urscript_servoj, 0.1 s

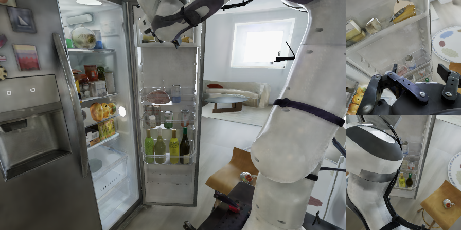R joints -5 -8 -3 -106 -63 125 -82, 614 -249 1449, 42 -79 -46, -90 -30 -31, 88. Camera -34 433 1384, 64 -70 -32, -74 -68 0
servoj([-0.0909, -0.1383, -0.0518, -1.8519, -1.1010, 2.1800, -1.4256])
rq_move(0)

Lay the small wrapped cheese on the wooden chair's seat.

servoj([-0.1233, -0.0670, -0.1152, -1.7391, -1.1130, 2.3888, -1.6958])
